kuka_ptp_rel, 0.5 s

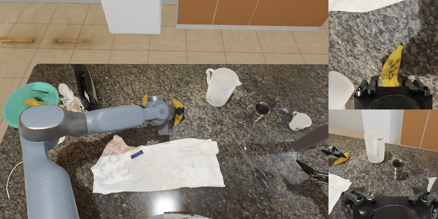R joints -129 52 109 122 51 -34 -51, 296 -461 238, 76 29 -58, 35 -94 -1, 103. L joints 154 63 -99 -91 38 -4 36, 580 -47 27, 46 -38 -80, 12 92 -36, 45. Camera 109 31 889, 49 0 -87, 0 -100 0

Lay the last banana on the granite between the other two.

L: PTP_REL {A1 -2.30, A2 -0.69, A3 -1.02, A4 -1.66, A5 -1.85, A6 -1.02, A7 1.82}
L: GRIP(45.7)
